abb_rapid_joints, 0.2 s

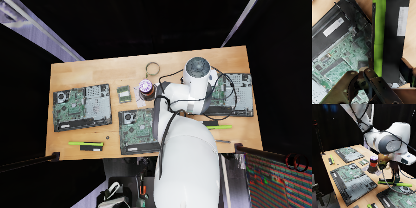R joints 10 31 -12 -111 2 146 30, 641 -41 88, 7 -10 -99, 55 83 -5, 45. Camera 424 58 861, 16 10 -98, 13 -99 -8
MoveAbsJ [9.8,30.7,-12.5,-110.9,1.6,146.1,30.4], vmax, fine, tool0;
g_MoveTo 45.5;

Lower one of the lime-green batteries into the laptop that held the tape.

MoveAbsJ [7.8,26.0,-13.8,-117.2,7.5,148.7,37.1], vmax, fine, tool0;
g_MoveTo 30.0;
